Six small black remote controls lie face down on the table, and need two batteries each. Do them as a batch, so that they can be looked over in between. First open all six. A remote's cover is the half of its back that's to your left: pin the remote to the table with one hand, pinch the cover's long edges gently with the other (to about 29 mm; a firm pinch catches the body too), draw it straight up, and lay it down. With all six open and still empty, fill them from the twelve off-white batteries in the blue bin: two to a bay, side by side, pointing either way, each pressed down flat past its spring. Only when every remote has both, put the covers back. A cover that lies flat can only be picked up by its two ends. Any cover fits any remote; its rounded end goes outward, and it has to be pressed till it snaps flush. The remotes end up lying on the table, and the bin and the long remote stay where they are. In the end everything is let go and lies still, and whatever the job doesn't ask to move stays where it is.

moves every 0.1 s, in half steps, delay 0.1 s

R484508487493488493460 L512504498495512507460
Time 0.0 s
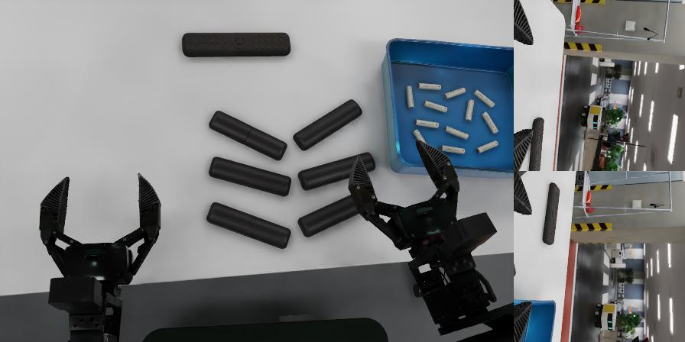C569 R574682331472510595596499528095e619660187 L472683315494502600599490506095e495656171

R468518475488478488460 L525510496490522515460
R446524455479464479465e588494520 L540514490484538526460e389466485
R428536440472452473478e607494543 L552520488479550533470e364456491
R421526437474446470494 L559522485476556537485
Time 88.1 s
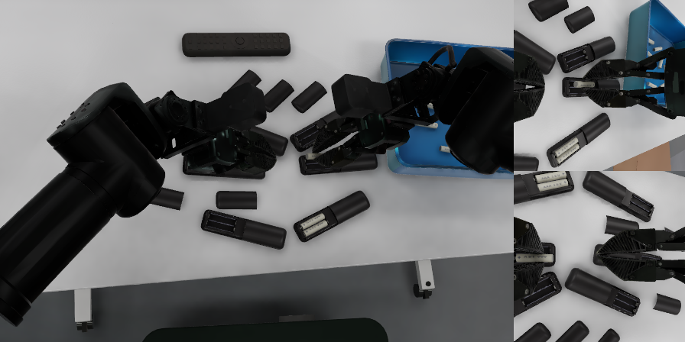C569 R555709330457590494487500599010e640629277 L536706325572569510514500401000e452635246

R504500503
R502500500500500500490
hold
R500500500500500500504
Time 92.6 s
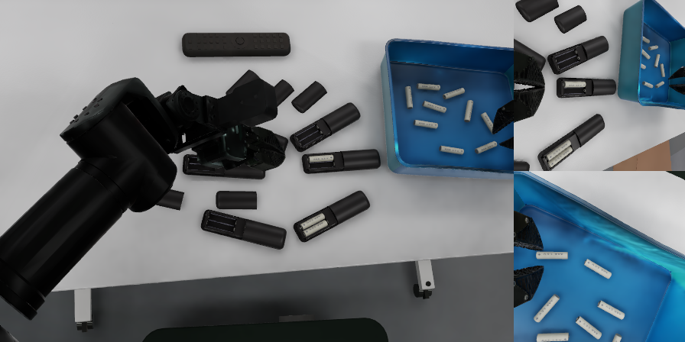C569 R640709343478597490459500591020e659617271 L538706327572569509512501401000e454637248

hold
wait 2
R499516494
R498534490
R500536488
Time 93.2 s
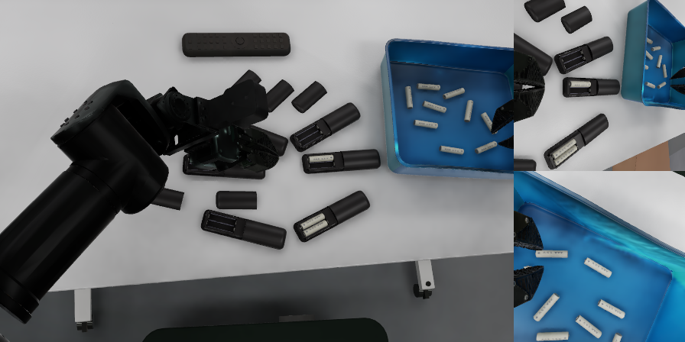C569 R640711343478597491459500591020e659618271 L537706326572569509513500401000e453637247

R501526492
R500514498
R500510498
R500506498500498500486
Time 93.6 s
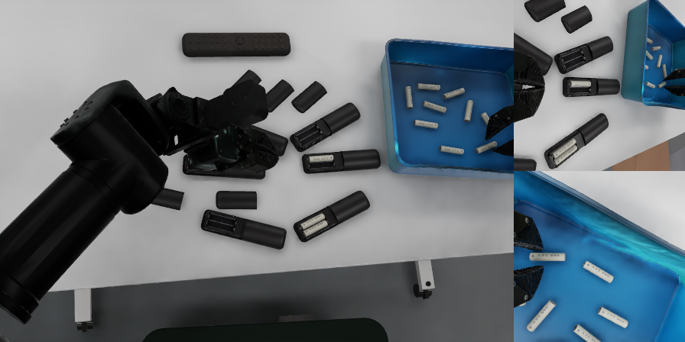C569 R640715342479597490459500591020e657619272 L537706326572569509513500401000e453637247

R501506496500498500486
R500504498500500500489
hold
hold
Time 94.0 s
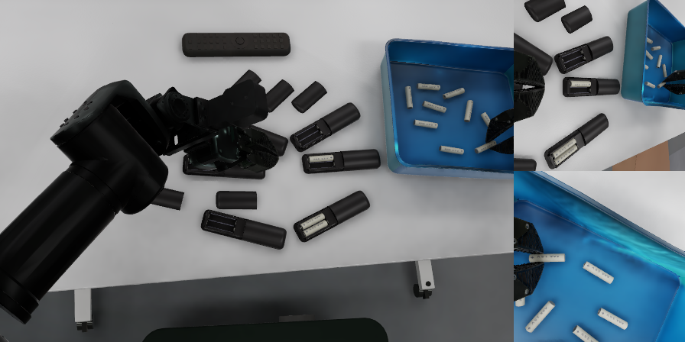C569 R640715342479597490458500591010e657620272 L537706326572569509513500401000e453637247

hold
R500502498500500500504
hold
R501502496500500500490
hold
R502502498498500500504
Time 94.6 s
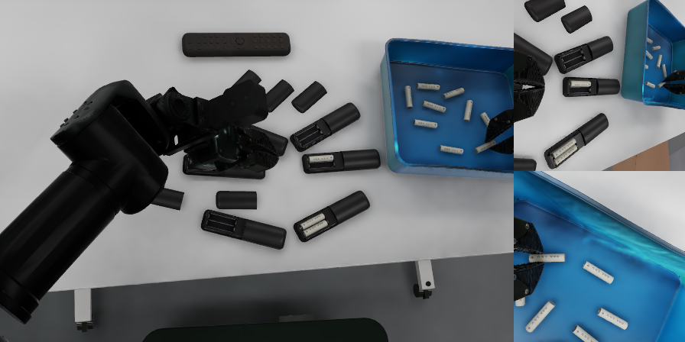C569 R639715342478597491458499591009e657620272 L537706326572569509513500401000e453637247

hold
hold
hold
hold
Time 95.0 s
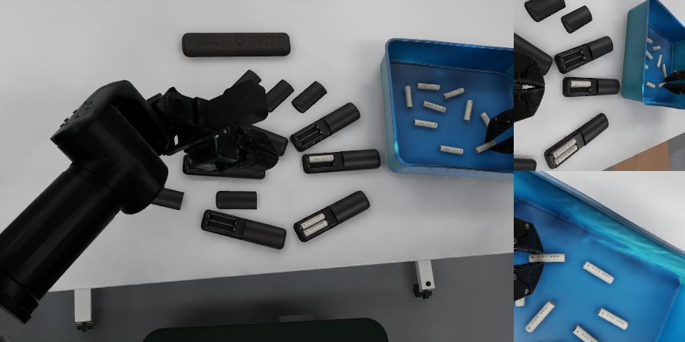C569 R639715342478597490458500591009e657619272 L537706326572569509513500401000e453637247

R502476498
R502450498
R498404502
R491372507
R443398501506504499500
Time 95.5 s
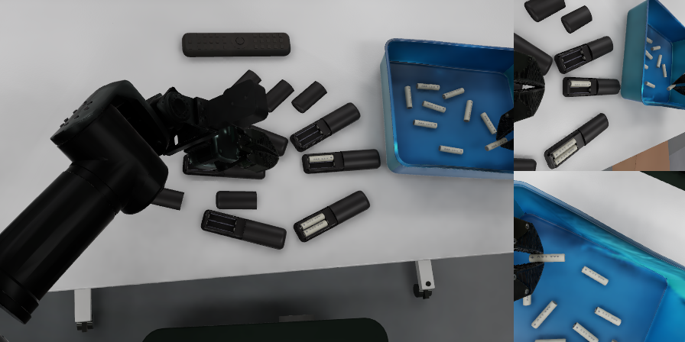C569 R640704340479597488459502591009e663616269 L537706326572569509513500401000e453637247

R400438492507510495500
R366472479505508493500
R364488477505510493500
R360494476503510492500
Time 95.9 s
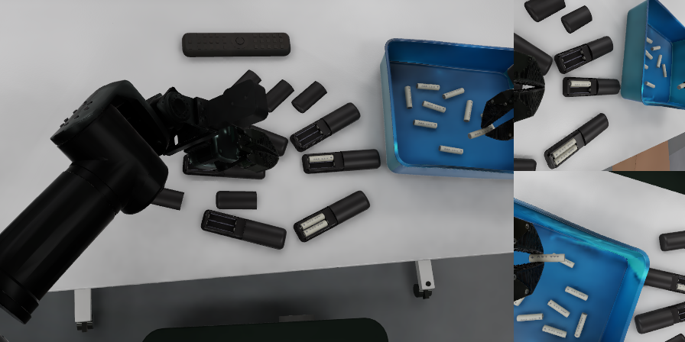C569 R618693338484598494469501595009e665613268 L537706326572569509513500401000e453637247

R360496474503508492500e446536534
R360494476503508492500e433538540
R356496474503510494500
R362510474503510494500
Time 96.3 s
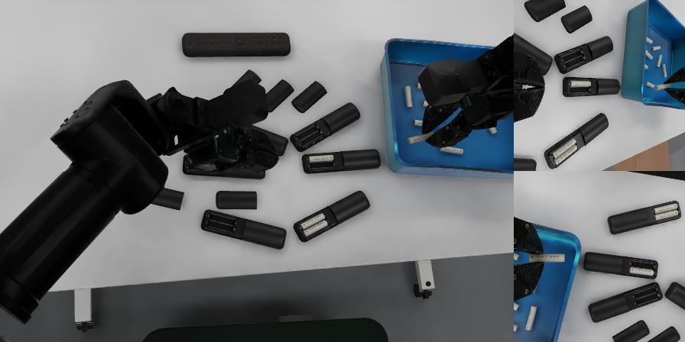C569 R591694333490599497478501598009e652619275 L537706326572569509513500401000e453637247

R368522475503510494500
R386546478503510492500
R397560484503510492500
R433558488501508494500
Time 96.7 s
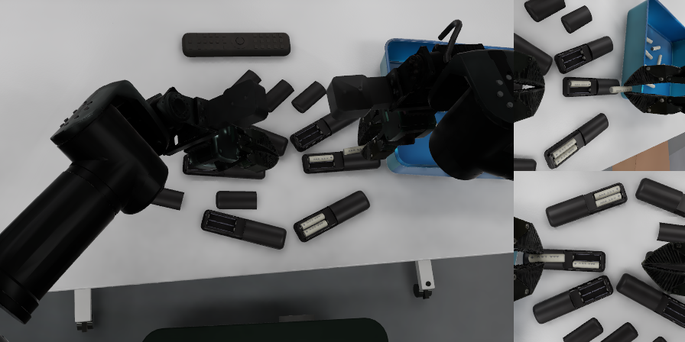C569 R570701330494600500485499599009e636625281 L537706326572569509513500401000e453637247

R459548492501506496500
R486524500500506498500
R492506497
R500496502
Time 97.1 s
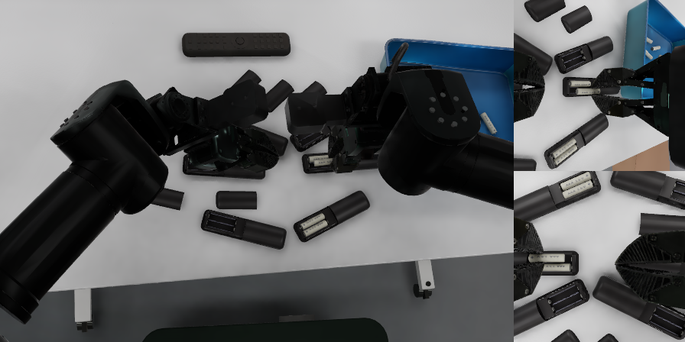C569 R563709328497600500489500599009e625629281 L537706326572569509513500401000e453637247

R500496502
R498496502
R497496504
R500496502
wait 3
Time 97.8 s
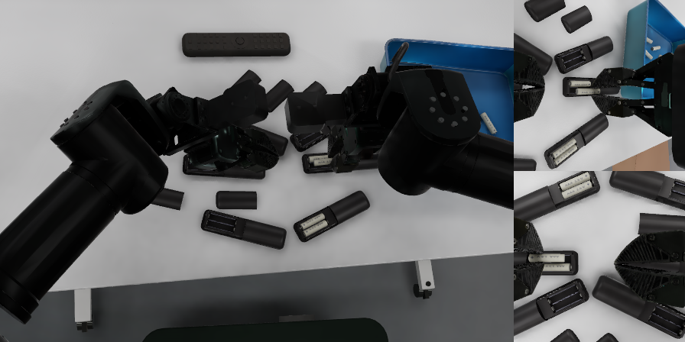C569 R562709328497600500489500599009e625630281 L537706326572569509513500401000e453637247

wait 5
R500510502
R500520502
R498522498
R495518495
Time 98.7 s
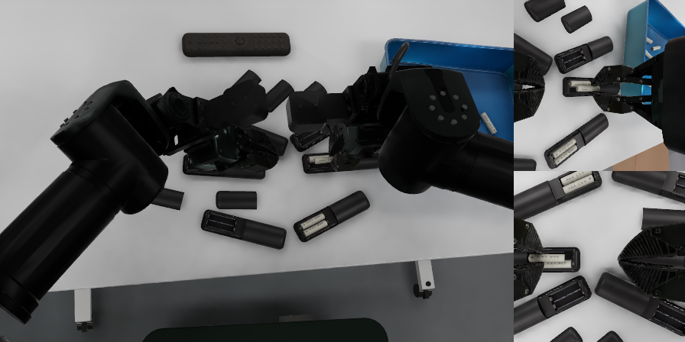C569 R563711329497600500489499599009e625630281 L537706326572569509513500401000e453637247

R490510496
R486506496
R486504496
R488506496
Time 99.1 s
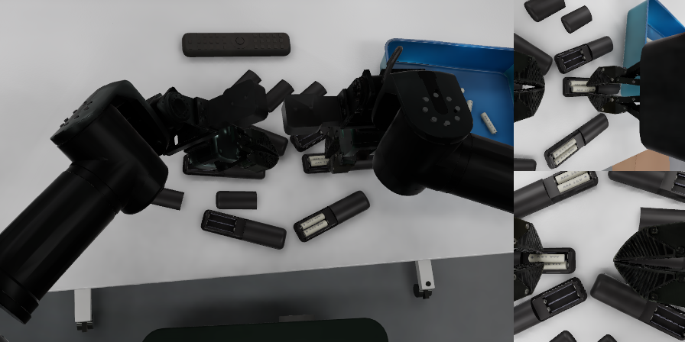C569 R562712329497600500489499599009e624631281 L537706326572569509513500401000e453637247

R490504496500498500514
R491504495500498500512
R495502495500498500509
R496502497
